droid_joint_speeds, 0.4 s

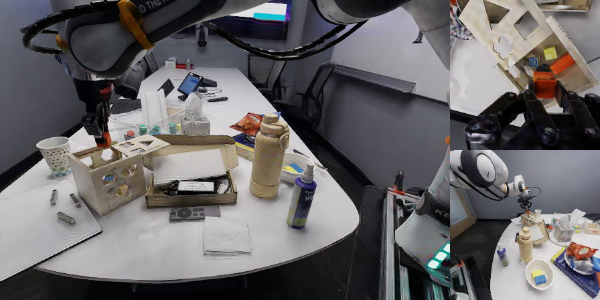R joints 24 47 -1 -66 -13 126 -15, 762 290 201, 26 -9 -96, -67 70 -25, 30. Camera 195 554 443, 50 -74 -45, -82 -57 5

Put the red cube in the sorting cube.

[-0.07, 0.28, 0.03, 0.18, 0.03, 0.15, -0.16, 1.00]
